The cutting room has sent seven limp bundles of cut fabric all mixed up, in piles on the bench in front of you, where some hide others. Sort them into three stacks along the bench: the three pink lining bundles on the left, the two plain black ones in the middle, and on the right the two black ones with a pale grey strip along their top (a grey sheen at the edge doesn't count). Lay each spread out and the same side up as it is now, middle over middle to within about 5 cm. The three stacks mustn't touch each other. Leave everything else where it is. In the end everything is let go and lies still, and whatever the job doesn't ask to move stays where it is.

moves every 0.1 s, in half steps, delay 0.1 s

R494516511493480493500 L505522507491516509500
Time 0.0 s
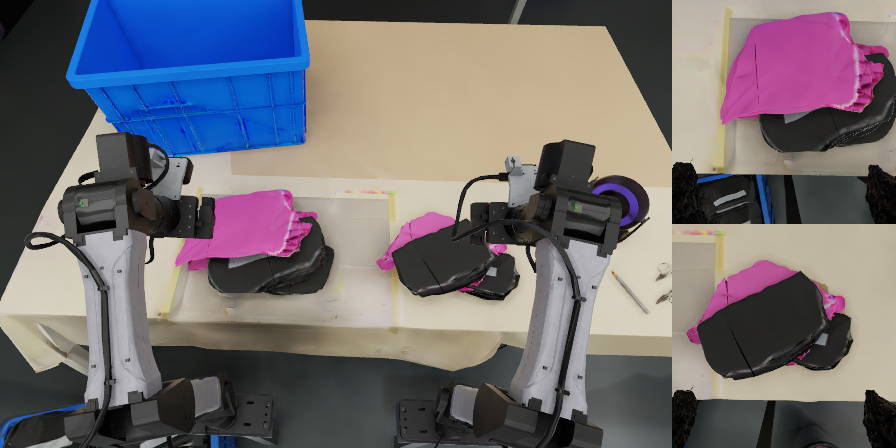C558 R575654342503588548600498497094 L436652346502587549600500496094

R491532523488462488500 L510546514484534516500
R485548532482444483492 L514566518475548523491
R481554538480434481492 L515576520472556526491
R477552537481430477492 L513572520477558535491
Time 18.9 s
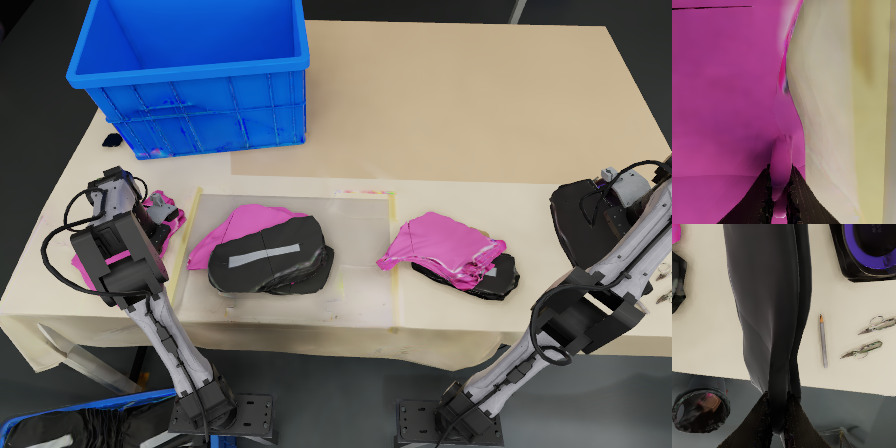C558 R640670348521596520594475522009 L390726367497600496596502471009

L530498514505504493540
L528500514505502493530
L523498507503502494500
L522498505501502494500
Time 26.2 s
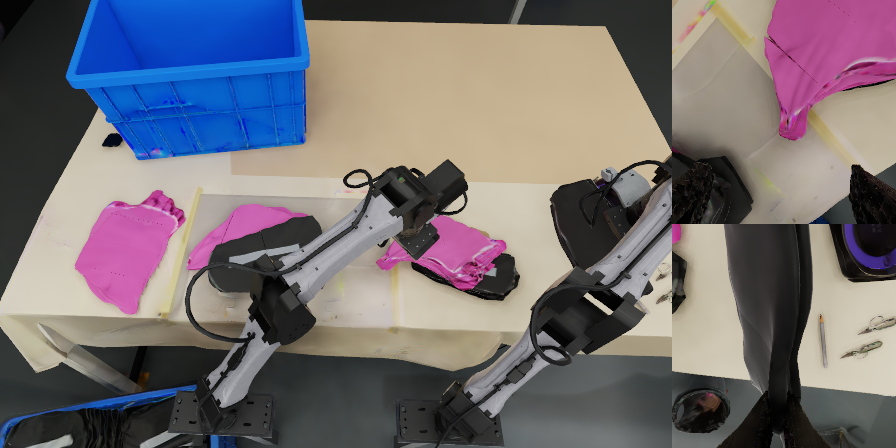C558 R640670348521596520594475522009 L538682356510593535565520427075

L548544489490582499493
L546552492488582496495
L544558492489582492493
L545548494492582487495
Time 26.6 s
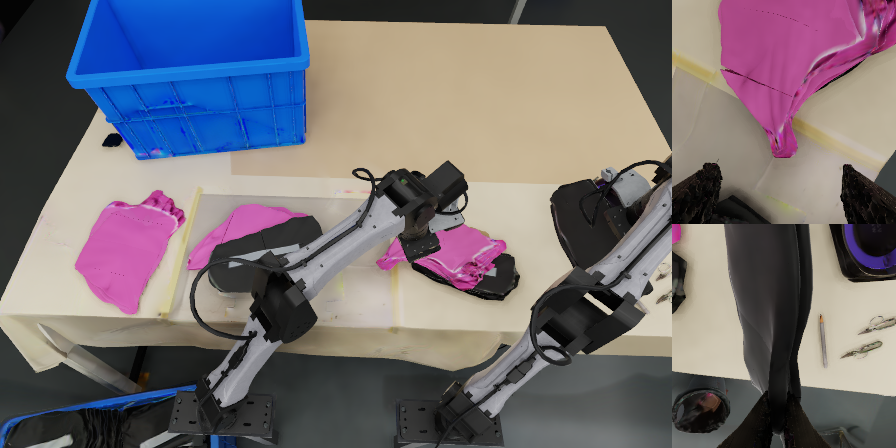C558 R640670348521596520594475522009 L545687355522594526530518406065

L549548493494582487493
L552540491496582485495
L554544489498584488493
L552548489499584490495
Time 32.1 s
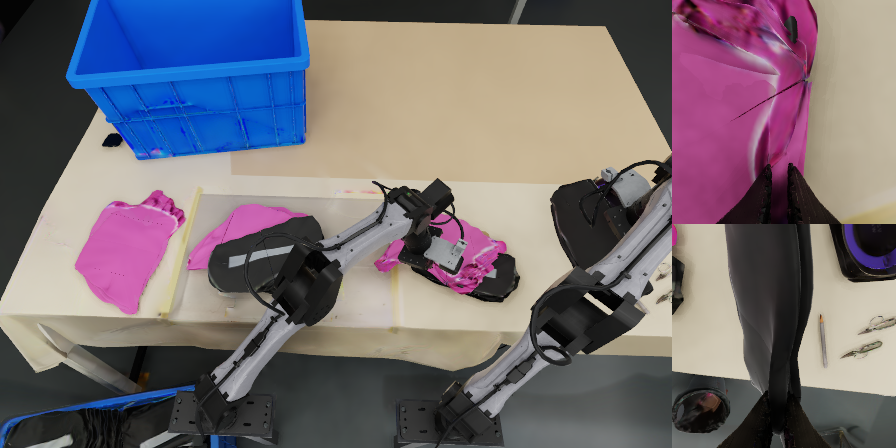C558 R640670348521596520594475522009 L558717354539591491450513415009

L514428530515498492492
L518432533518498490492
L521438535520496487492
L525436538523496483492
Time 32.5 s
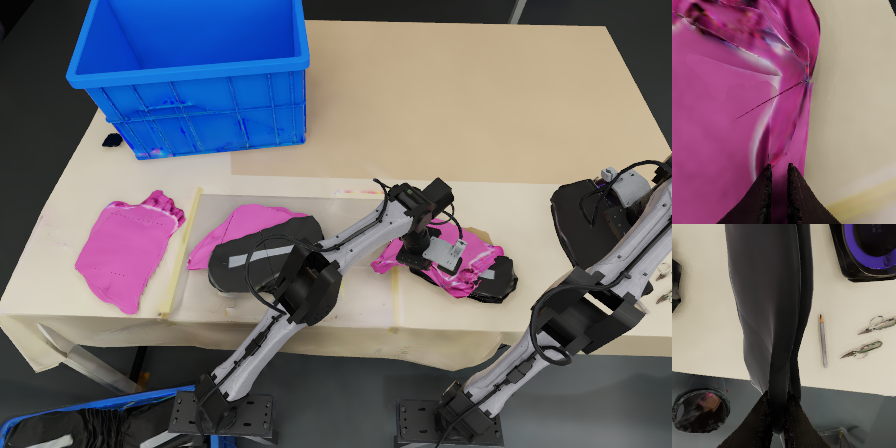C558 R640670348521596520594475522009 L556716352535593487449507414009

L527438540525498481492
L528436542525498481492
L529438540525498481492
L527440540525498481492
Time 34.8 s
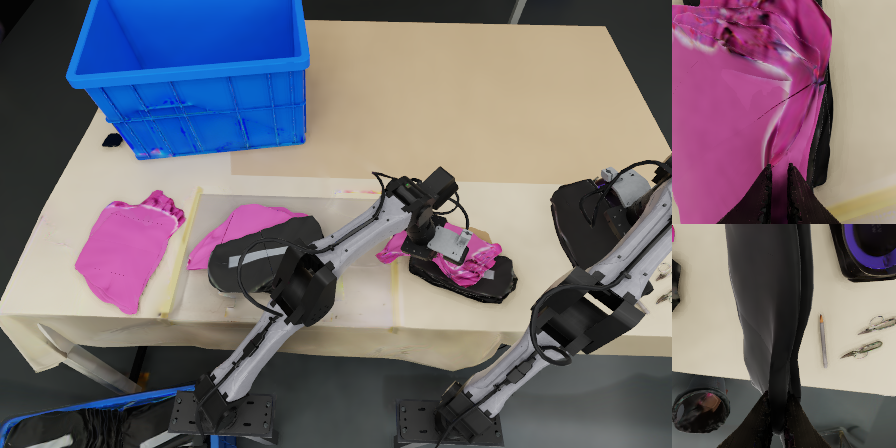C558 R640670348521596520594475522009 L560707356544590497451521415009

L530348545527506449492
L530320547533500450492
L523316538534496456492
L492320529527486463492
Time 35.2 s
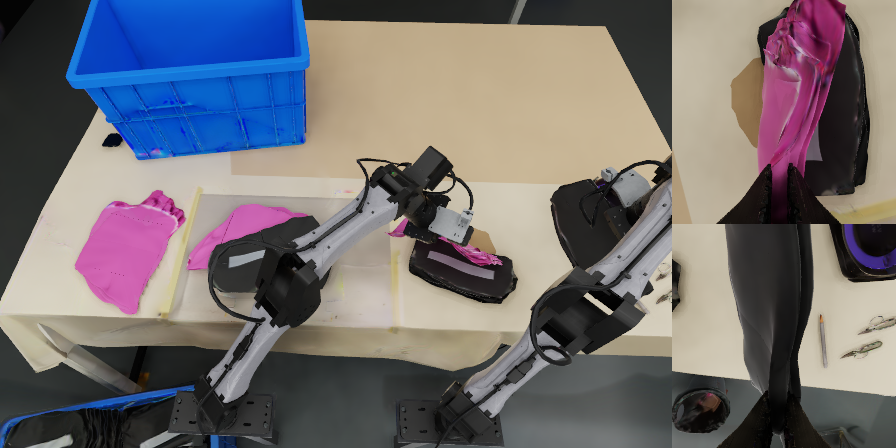C558 R640670348521596520594475522009 L563688362561579507457540419009

L458324528521478467492
L403366531502464484492
L361412539486454500492
L337464542474450512492
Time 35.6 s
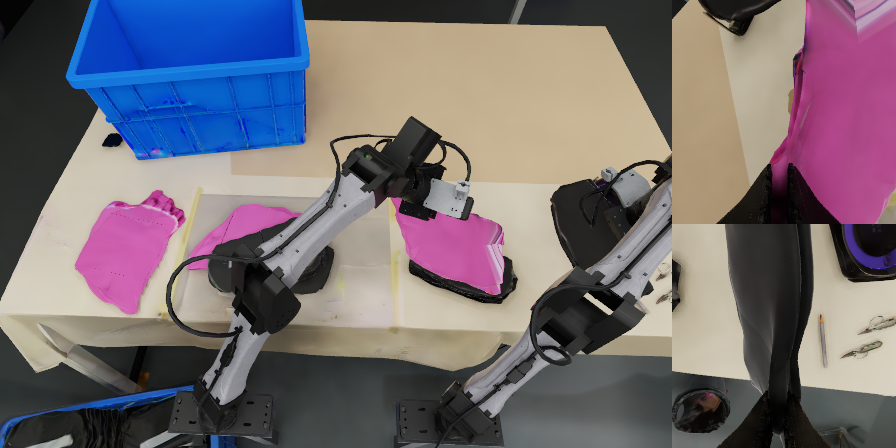C558 R640670348521596520594475522009 L556662364571568520471553421009

L326506534467448522492
L321518525464448523492
L318512517466446526492
L318502513469446522492
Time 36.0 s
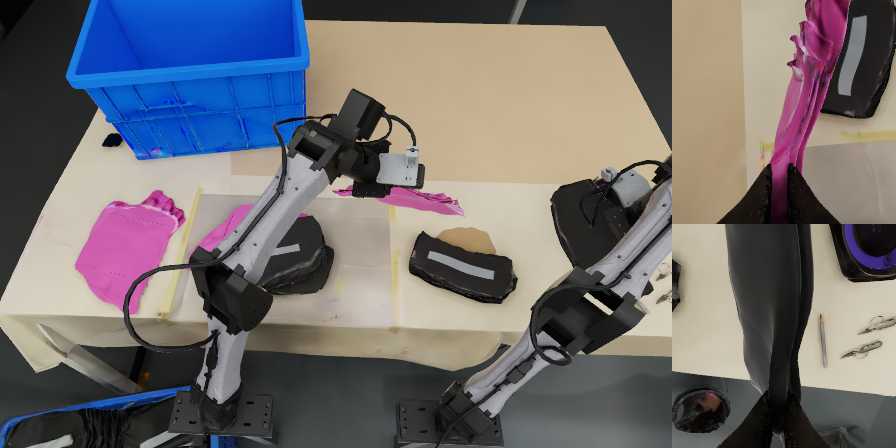C558 R640670348521596520594475522009 L530658372561575527489541410009

L317502510471446520492
L321500509473448518492
L321498509475448519492
L337498507482452516492
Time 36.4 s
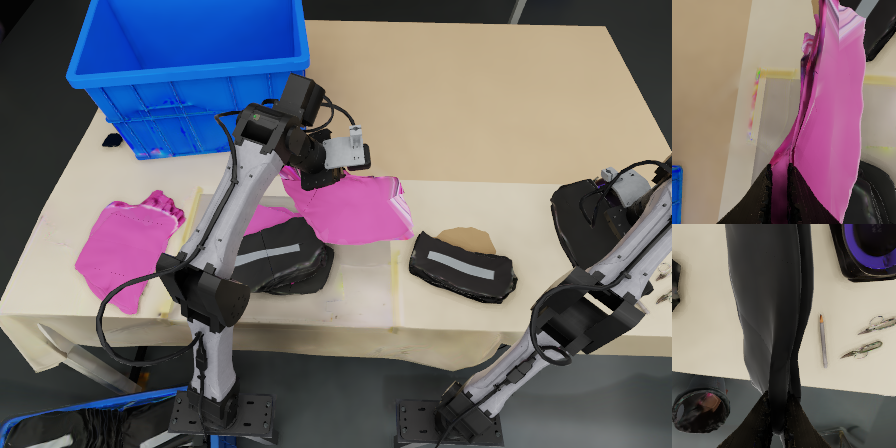C558 R640670348521596520594475522009 L499657376546583530513527405009

L352498505488456512492
L377502499493464509492
L396504495493468507492
L420508497493476507492
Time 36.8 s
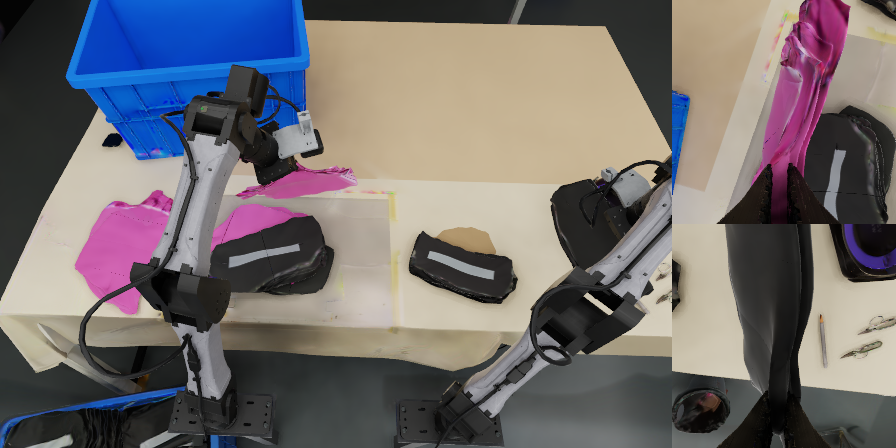C558 R640670348521596520594475522009 L480655378539585536529526408009

L439512500493480507492
L460516496491486507492
L473514494493490507492
L481512493493492507492
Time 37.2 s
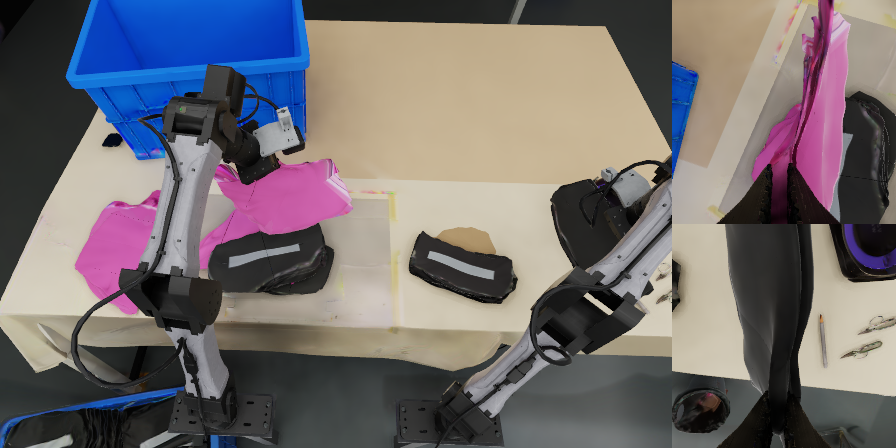C558 R640670348521596520594475522009 L473655379536585538535525410009

L481512493493492505492
L483512494493492505492
L483512494493492505492
L485510494493492505492
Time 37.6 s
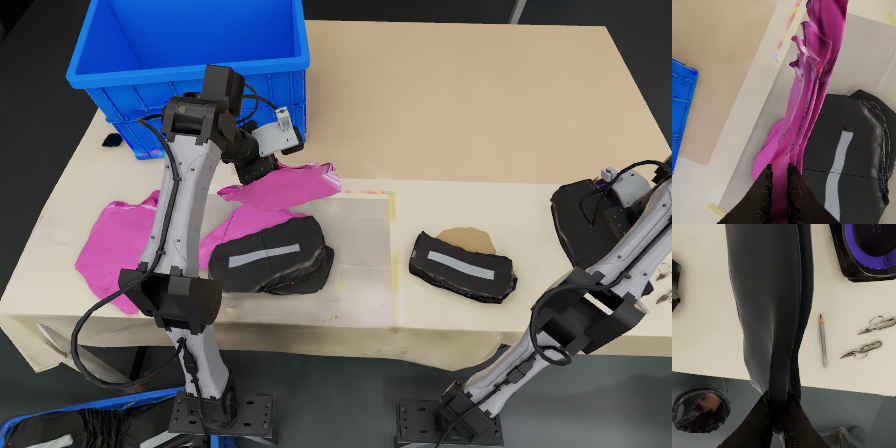C558 R640670348521596520594475522009 L472656379535586538536525410009

L489508494495494503492
L492504499
L496502501
hold
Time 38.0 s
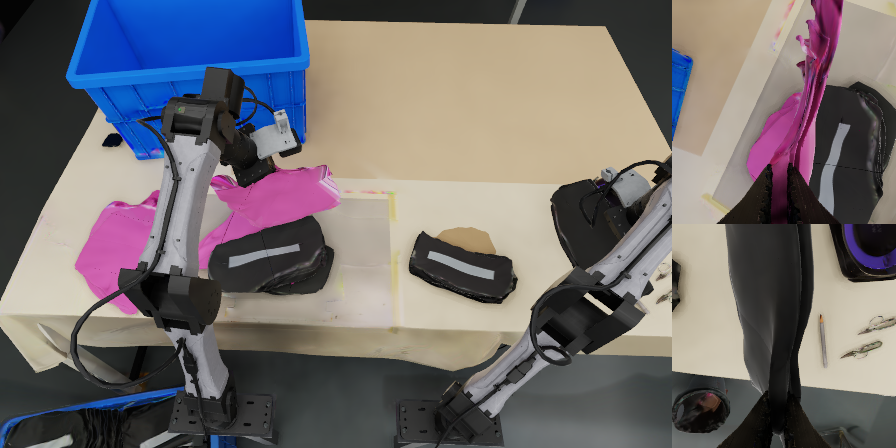C558 R640670348521596520594475522009 L470657378532587537538523411009

hold
hold
hold
hold
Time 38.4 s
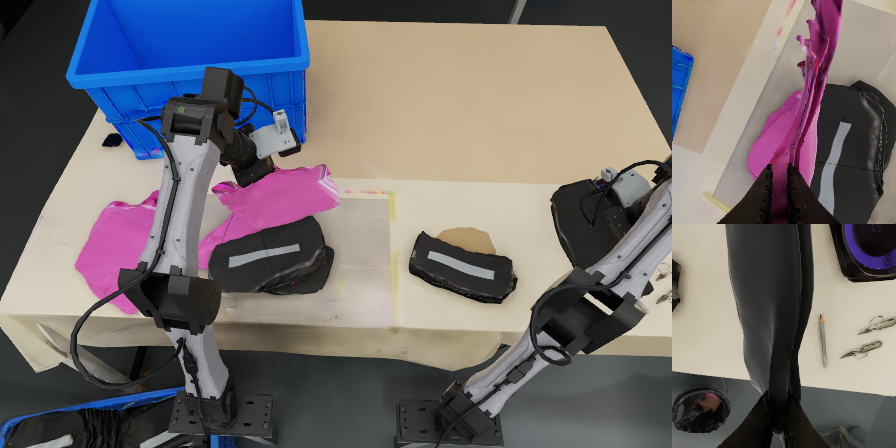C558 R640670348521596520594475522009 L470657378532587537539523411009

hold
hold
hold
hold
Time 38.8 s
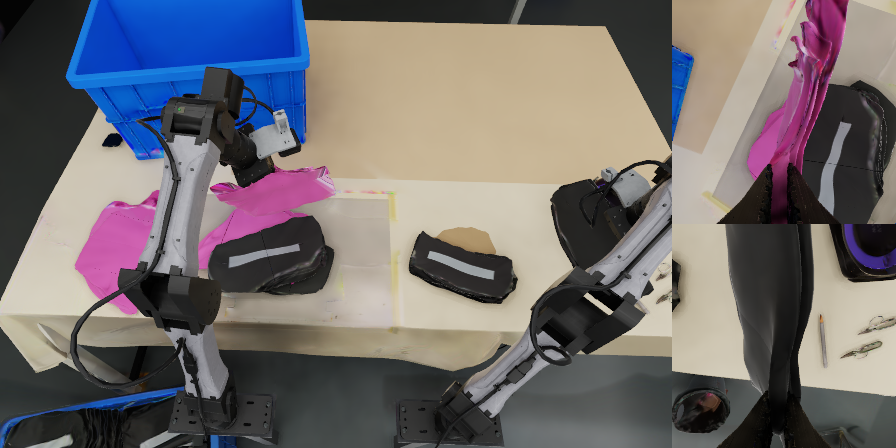C558 R640670348521596520594475522009 L470657378532587537539523411009

hold
hold
hold
hold
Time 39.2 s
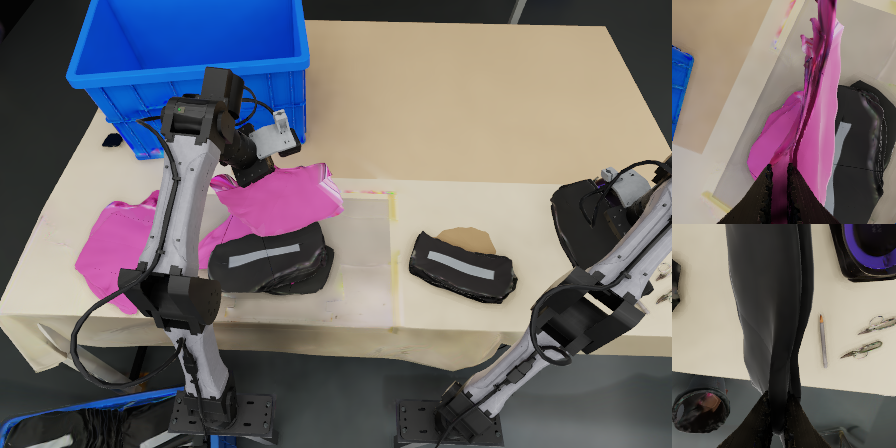C558 R640670348521596520594475522009 L470657378532587537539523411009

hold
hold
hold
hold
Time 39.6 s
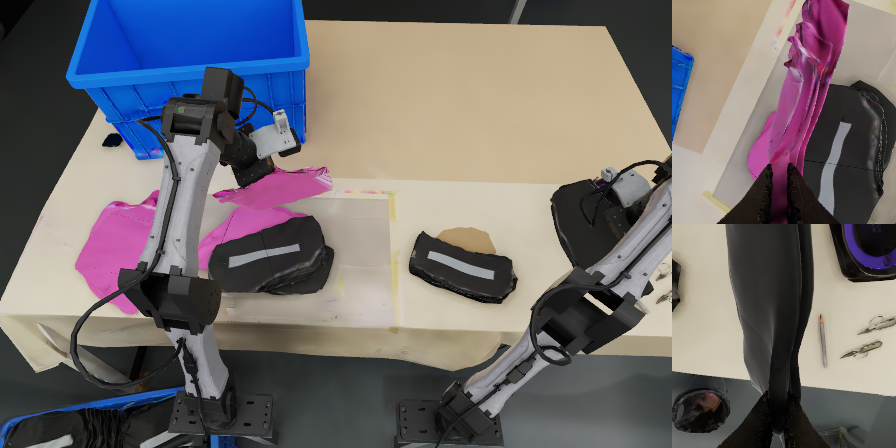C558 R640670348521596520594475522009 L470657378532587537539523411009

hold
hold
hold
hold
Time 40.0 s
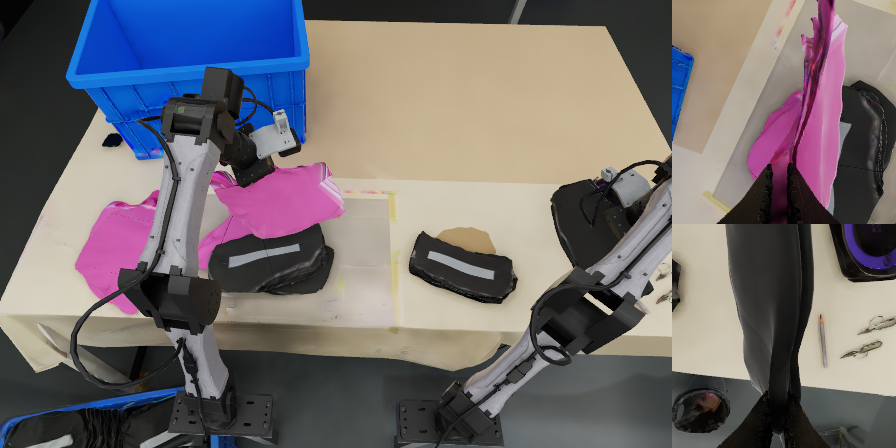C558 R640670348521596520594475522009 L470657378532587537539523411009

hold
hold
hold
hold
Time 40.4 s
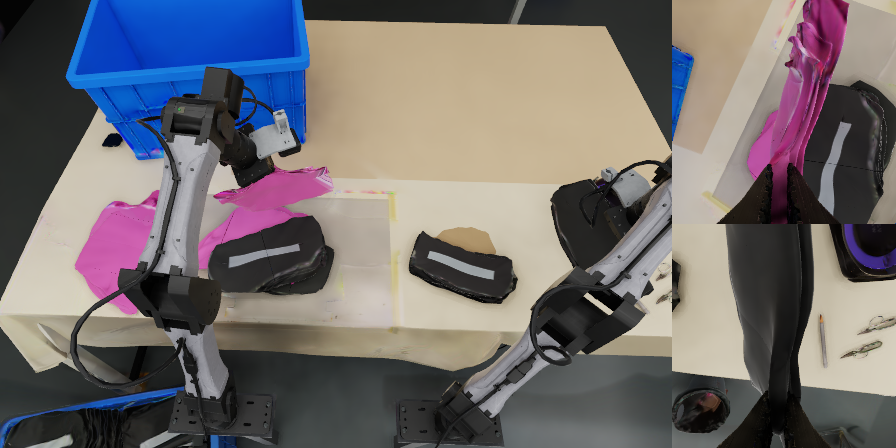C558 R640670348521596520594475522009 L470657378532587537539523411009

hold
hold
hold
hold
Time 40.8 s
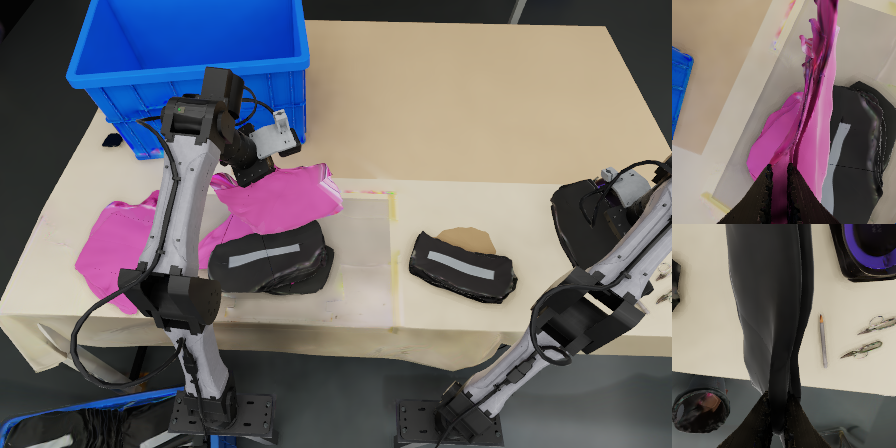C558 R640670348521596520594475522009 L470657378532587537539523411009

hold
hold
hold
hold
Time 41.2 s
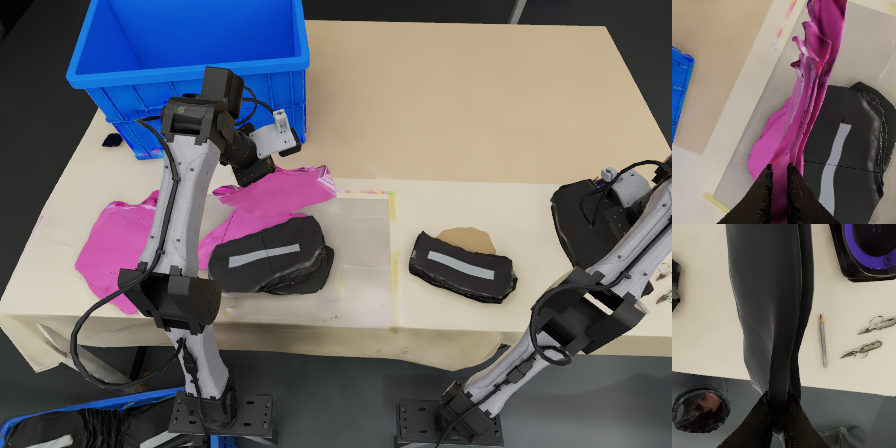C558 R640670348521596520594475522009 L470657378532587537539523411009

hold
hold
hold
hold
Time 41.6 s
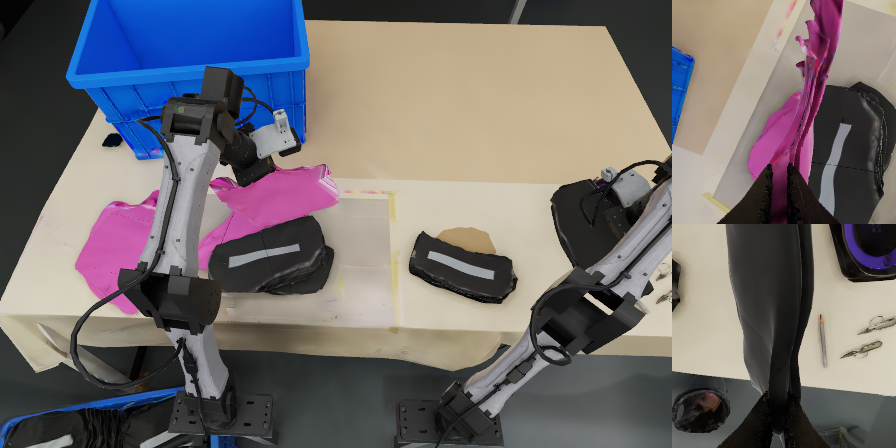C558 R640670348521596520594475522009 L470657378532587537539524411009

hold
hold
hold
hold
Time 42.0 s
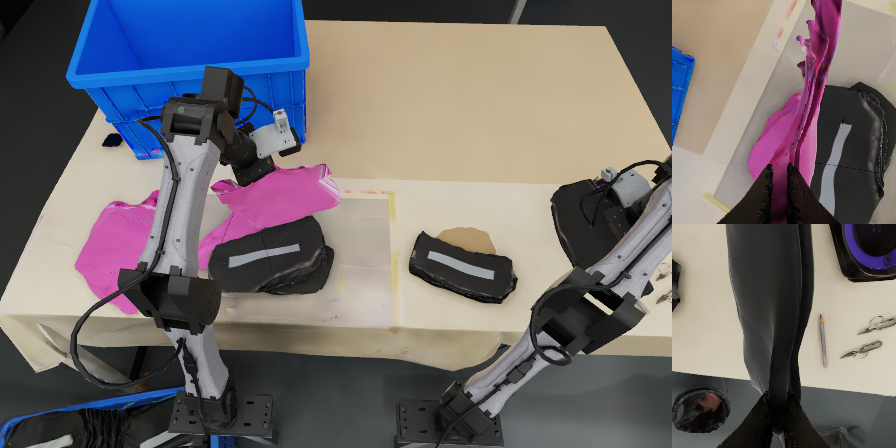C558 R640670348521596520594475522009 L470657378532587537539524411009

hold
hold
hold
hold
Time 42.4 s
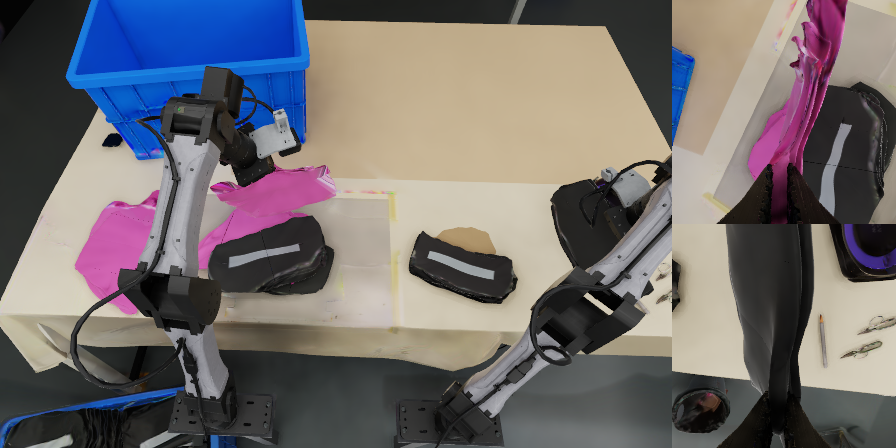C558 R640670348521596520594475522009 L470657378532587537539524411009

hold
hold
hold
hold
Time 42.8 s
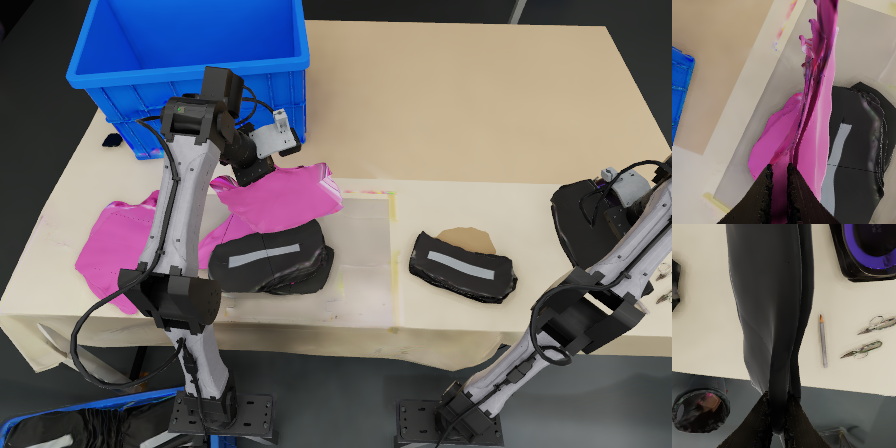C558 R640670348521596520594475522009 L470657378532587537539524411009

hold
hold
hold
hold
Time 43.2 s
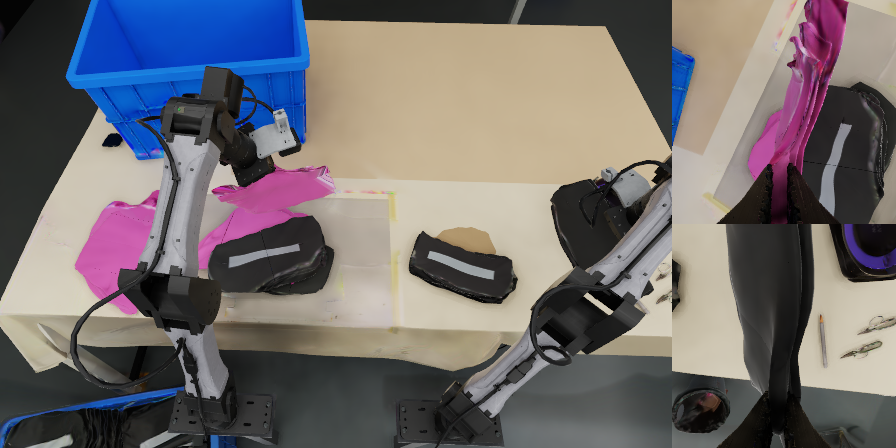C558 R640670348521596520594475522009 L470657378532587537539524411009

hold
hold
hold
hold
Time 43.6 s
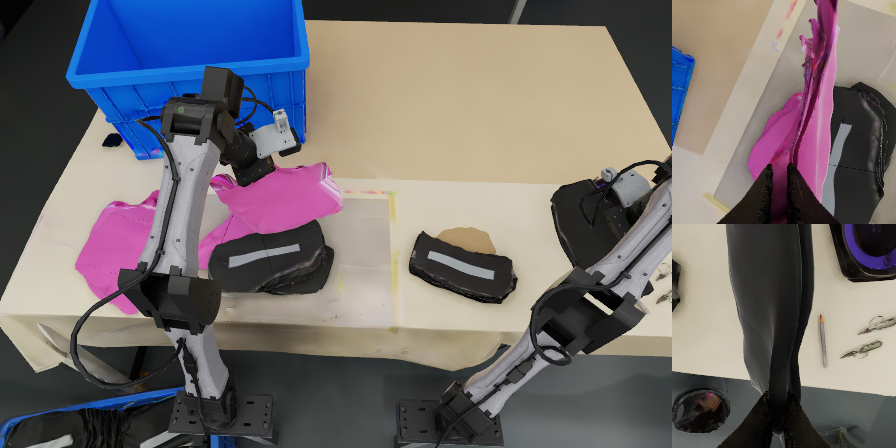C558 R640670348521596520594475522009 L470657378532587537539524411009

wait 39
L480500499508492501492
L462500501518484503492
L431498500517476508492
L406484509516468514492
L380480519505462525492
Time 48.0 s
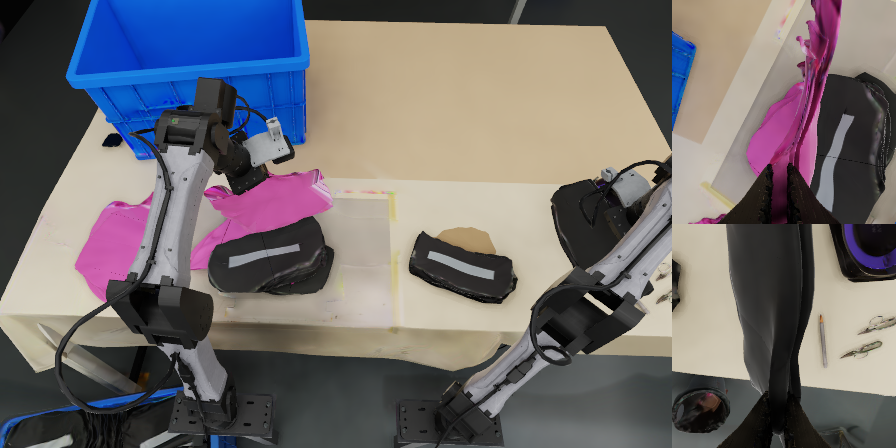C558 R640670348521596520594475522009 L463657377527586543544529415009

L363496513485456532492
L344506506481450524492
L329532494474444512492
L319552480477442507492
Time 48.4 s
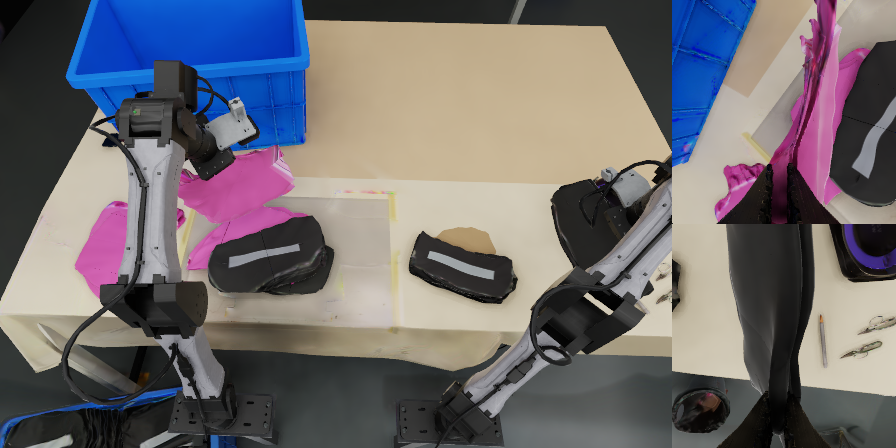C558 R640670348521596520594475522009 L441652380508587548560534427009

L322548487489444509492
L331546492497446510492
L334542501502448512492
L329528508510448516492
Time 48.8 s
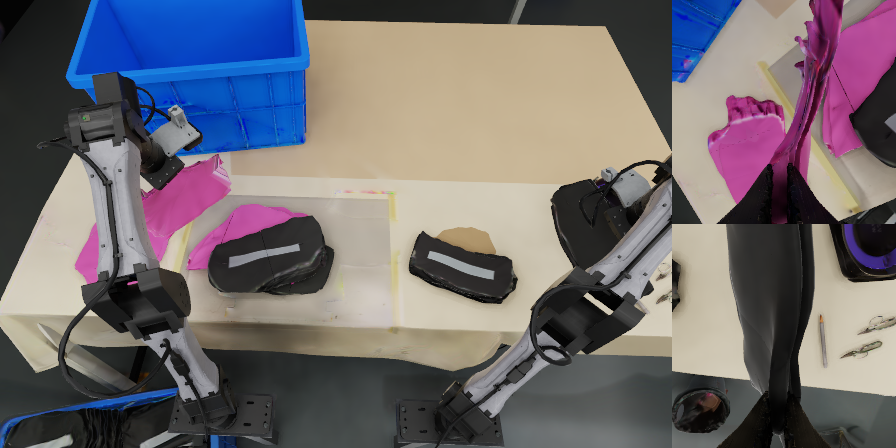C558 R640670348521596520594475522009 L413660377492590543577533445009

L325524512514448518492
L324532514510446518492
L322542515506446517492
L336548519504456517492
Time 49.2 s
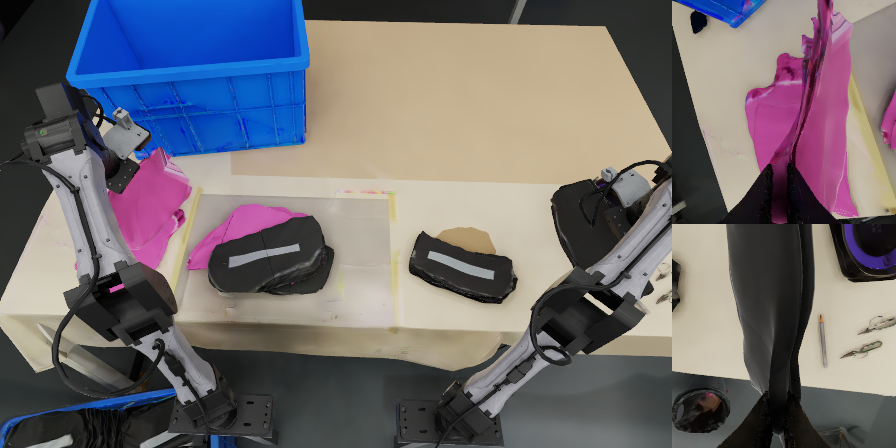C558 R640670348521596520594474522009 L391660377476586545585541466009

L348536517505466519492
L363518513509476521492
L369508514511484524492
L380512517509490523492
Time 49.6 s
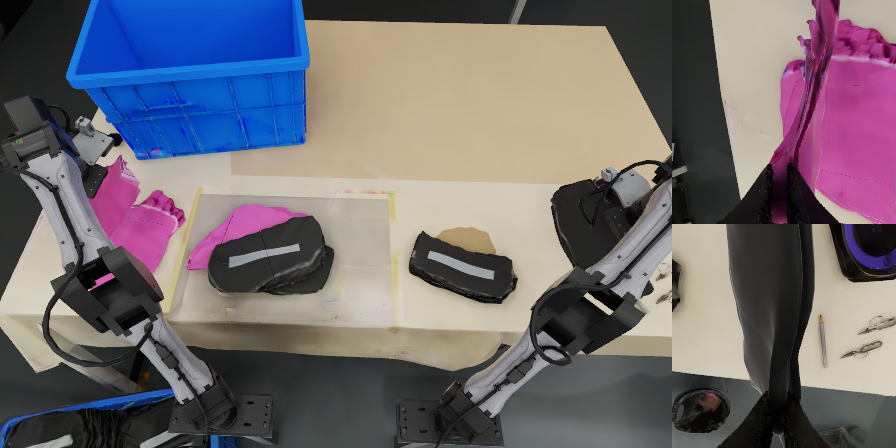C558 R640670348521596520594474522009 L367666377463583541587547483009

L390522523507494521492
L403532527503496519492
L413536530504498517492
L417536533504498517492
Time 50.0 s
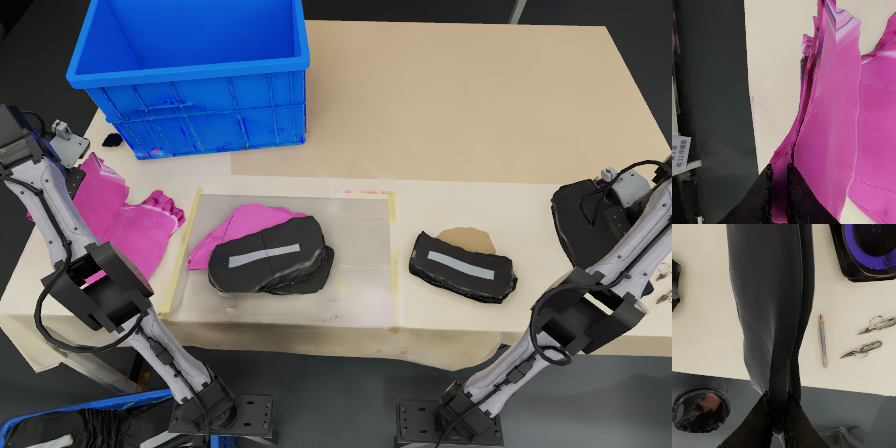C558 R640670348521596520594474522009 L356670379458580542584552486009

L419538531504498517492
L455542518499500504492
L492546501493504491492
L539548483488510474492
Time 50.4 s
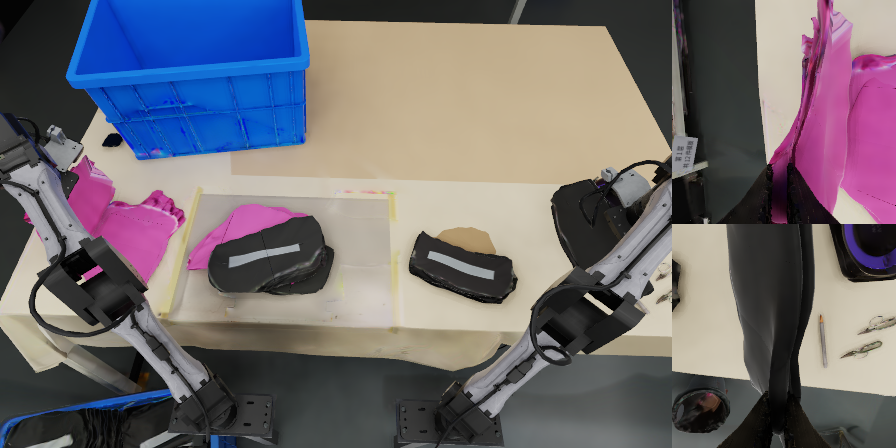C558 R640670348521596520594474522009 L348675381455579543583554487009

L573558470482514459492
L597568459475518446492
L610572451472522438492
L617584444469522435492
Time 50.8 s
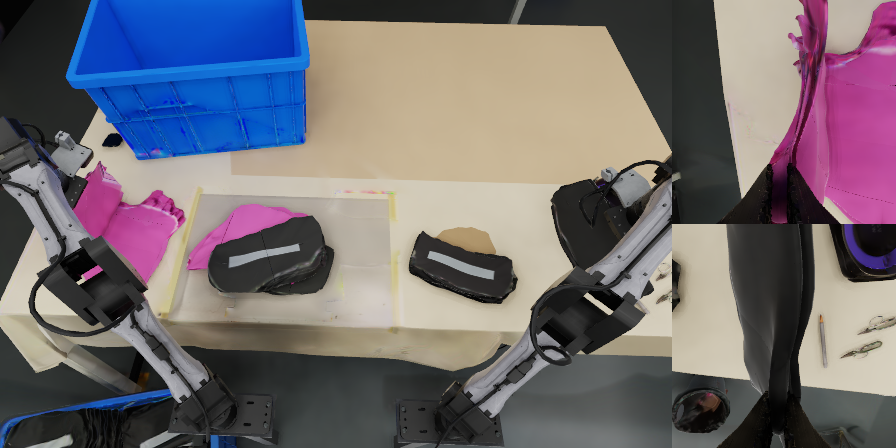C558 R640670348521596520594474522009 L357679379471586542589540480009

L620602440467520435492
L618622440467516445492
L618634440472514454492
L599626445480510471492
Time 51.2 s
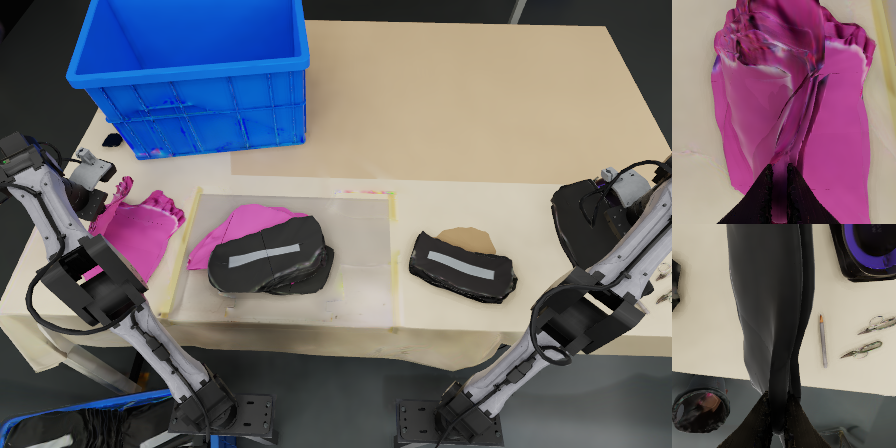C558 R640670348521596520594474522009 L376694371504595531594507468009

L572618464488506484492
L548600489501506494492
L538590503508504501492
L527572508510502503492
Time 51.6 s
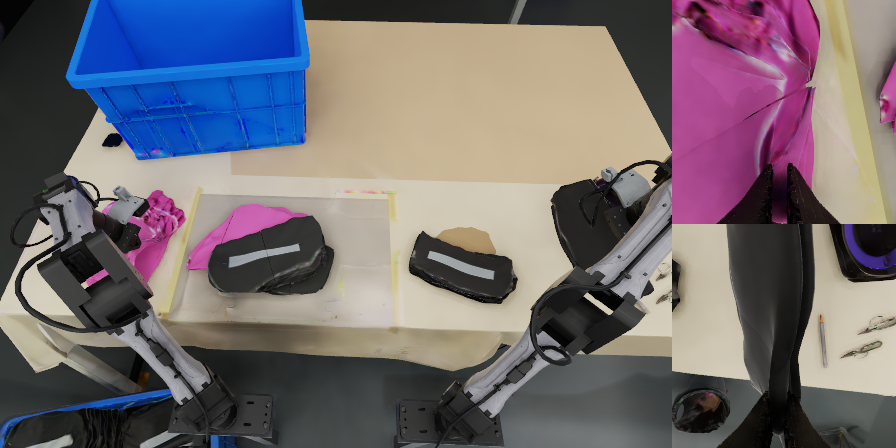C558 R640670348521596520594474522009 L385715364512597522594496466009

L521558511510502503492
L512530512508502501492
L510520512506502501492
L513520506502502498540
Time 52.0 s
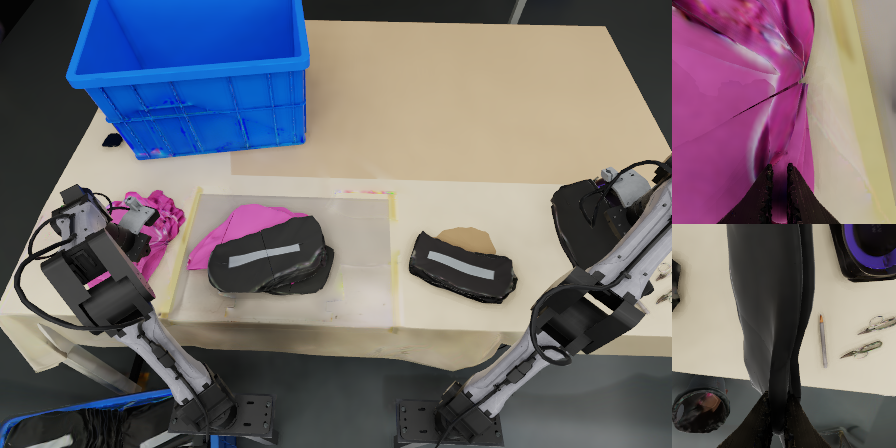C558 R640670348521596520594474522009 L386720365510596526594500465009

L516520500499502496540
L519520495497500495530
L522520489495500493500
L520518489495500493500
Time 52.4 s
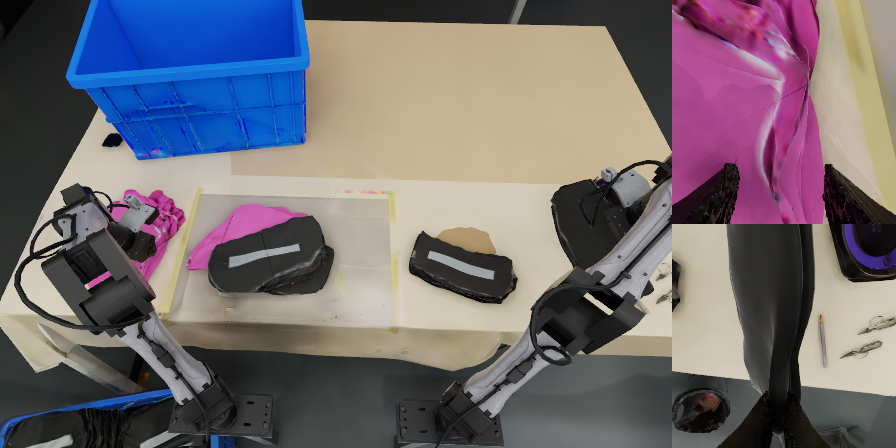C558 R640670348521596520594474522009 L386720366509596528593502465049

L513510492497500495500
L507504497
L507502497
L505502497
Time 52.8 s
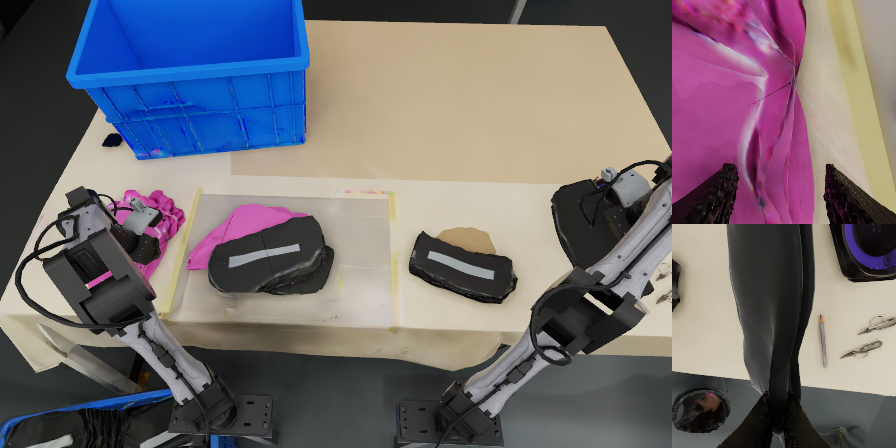C558 R640670348521596520594474522009 L387722365510596527593500465050

L504502499
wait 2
L499470492505506505500
L494440483512512512500
L493402481514520528505
L486368486516526543505
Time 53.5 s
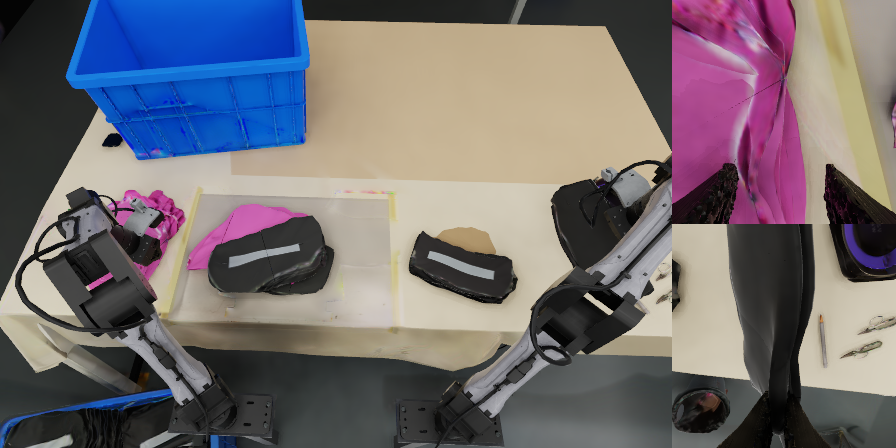C558 R640670348521596520594474522009 L389719364510595528593502463051

L497362495504532555505
L513378494489536561500
L564422507479542546500
L595450513478546529500
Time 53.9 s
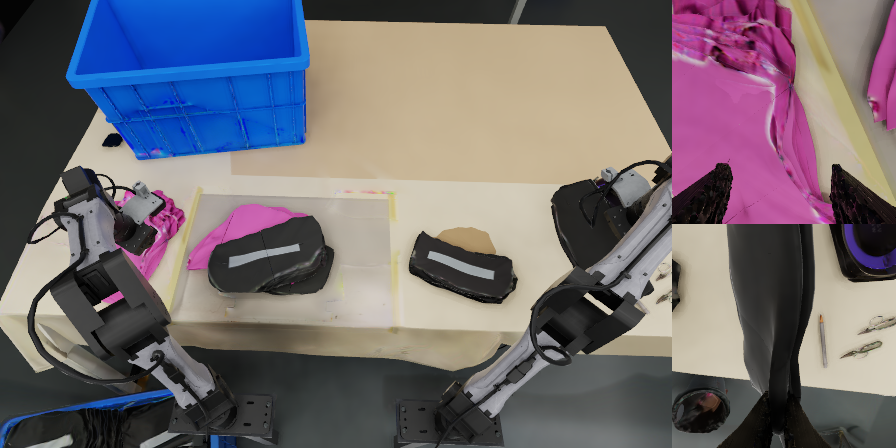C558 R640670348521596520594474522009 L392701366494594534583523449056

L619468517478546515500
L629474518479546507500
L632476523481546503500
L634484525480546501500
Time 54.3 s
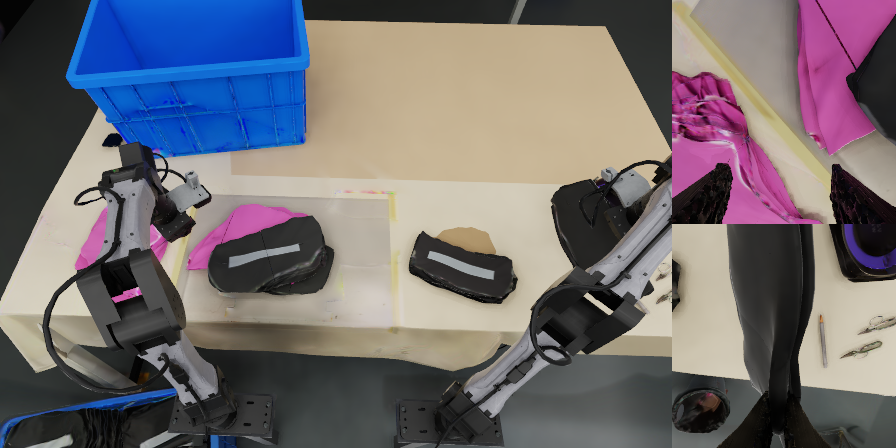C558 R640670348521596520594474522009 L419696372499596527563521425056

L636500525476546501505
L640510526474548500505
L632526523470546500500
L622538519467544501500
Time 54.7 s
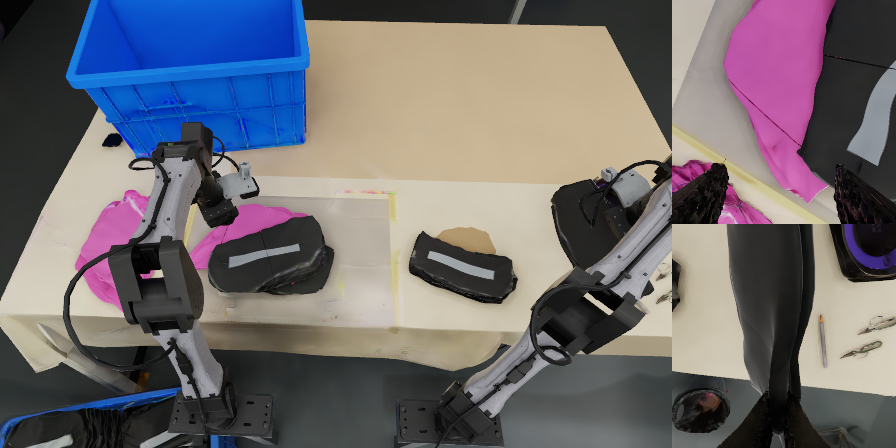C558 R640670348521596520594474522009 L445696379506598518541514410060

L576574505461530503500
L536604491455516504500
L501604482457506506500
L488588486465502505500
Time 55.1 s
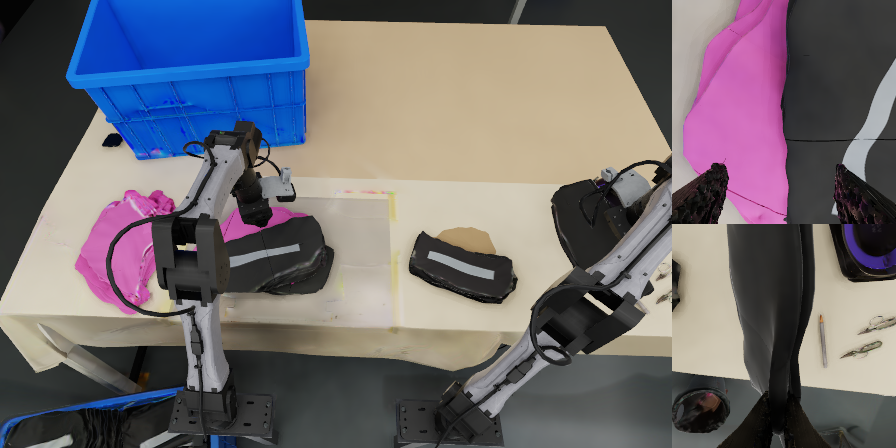C558 R640670348521596520594474522009 L457707381508600501530499405060

L487562490475502505500
L487548492481502503500
L485544494481502503500
L485548492481502503500
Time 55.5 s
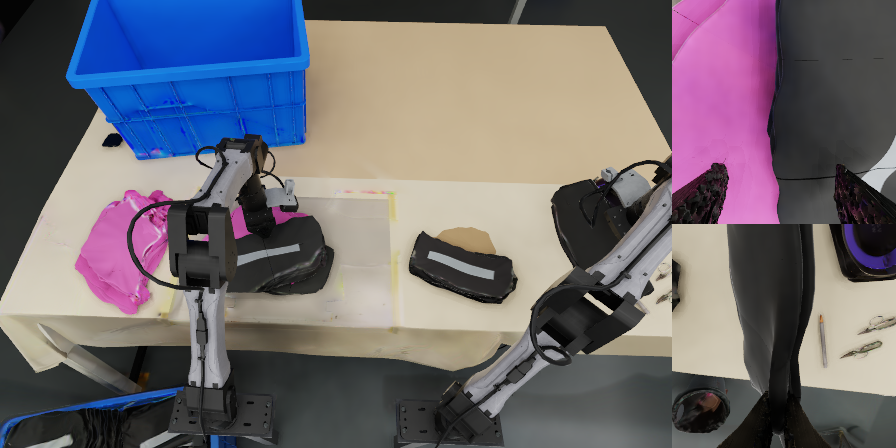C558 R640670348521596520594474522009 L457719380507599489530488405060

L487536492483504504500
L487522490487504504500
L487516490490504503500
L485516490490502503500
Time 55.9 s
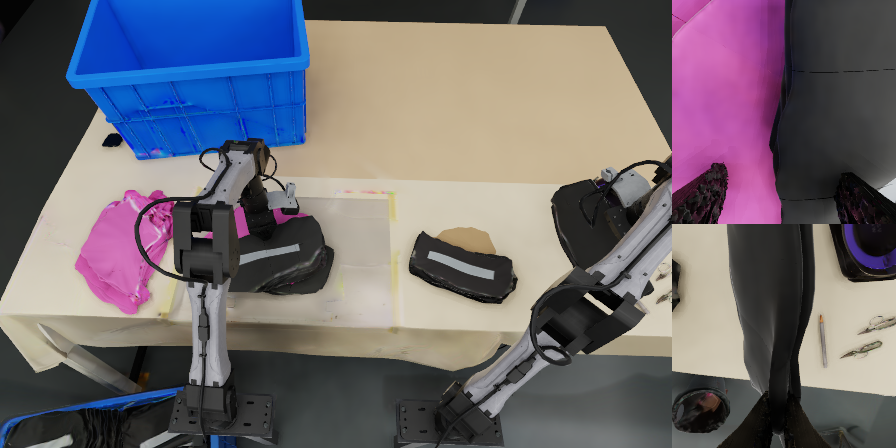C558 R640670348521596520594474522009 L457722381506599487530485406060

L485516490490502503500
L485516490490502503500
L487514490492504503500
L487514490492502503500
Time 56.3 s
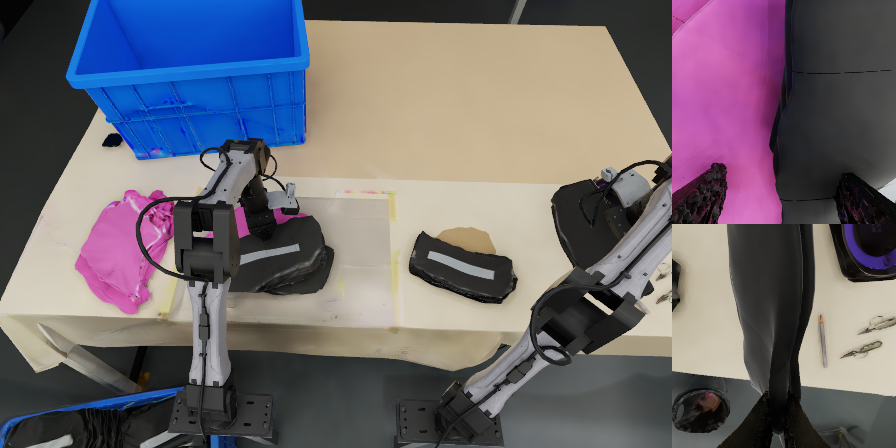C558 R640670348521596520594474522009 L457722381506599486529484406060

L487512490493502503500
L487512490493500503500
L487510490495500505500
L489510490495500503500
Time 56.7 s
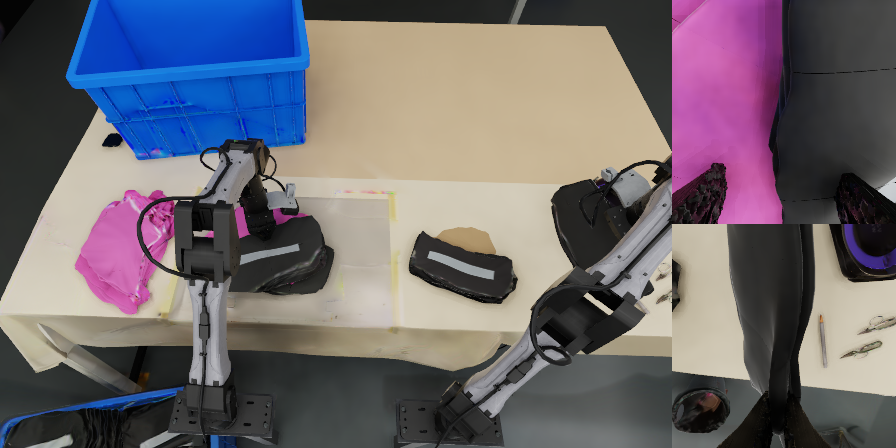C558 R640670348521596520594474522009 L457722381507599485528483406060

L491508493495500503500
L491508493495500503500
L493508493495498503500
L493508493495498503500
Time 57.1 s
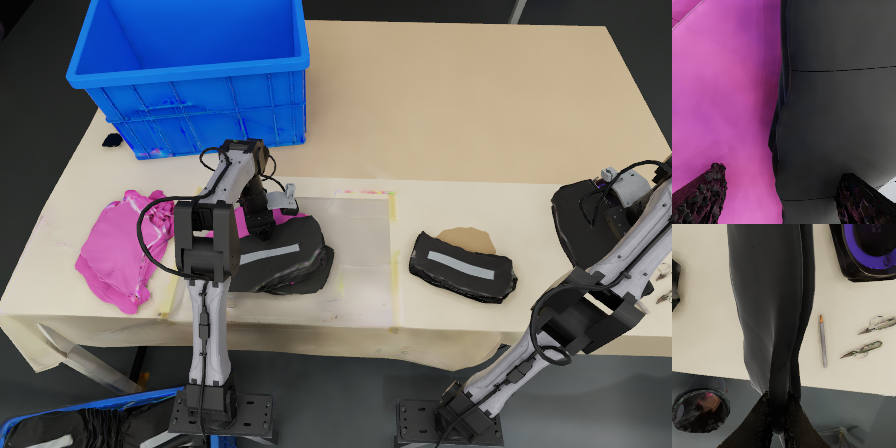C558 R640670348521596520594474522009 L457723381507599484528483405060

L493508493495498503500
L493508493495498503500
L493506493
L493506493495498503500
L493506493
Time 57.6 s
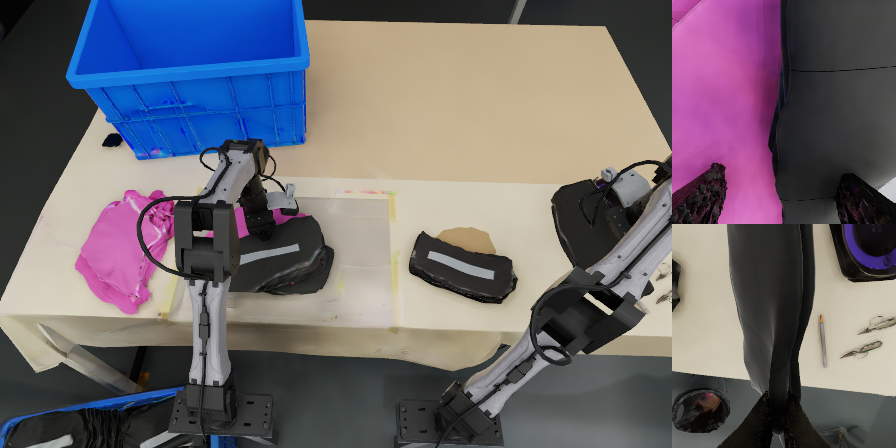C558 R640670348521596520594474522009 L457723380507599484528483405060

L493506493
L493506493
L493506493
L493516493
L493524493
L493528493495498503500
L493530493
L493530493
L493530493
L493528493
L493528493
L493528493
L493528493
L493528493495498503500
L493528493495498503500
L493528493
L493528493
L493528493495498503500
L493528493
L493528493
L493520493
L493512493
L493512493495498503460
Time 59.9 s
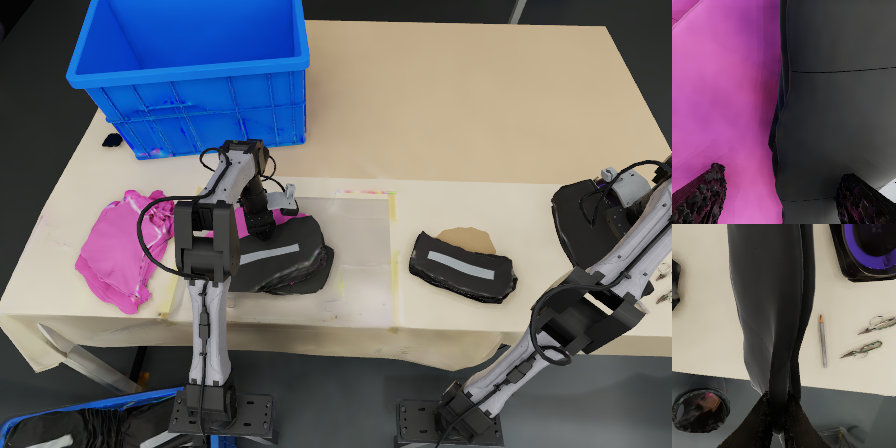C558 R640670348521596520594474522009 L457723380507599484528483405060

L493512493495498503460
L493516503501500504460
L498516512505498505475
L501518506503498505483
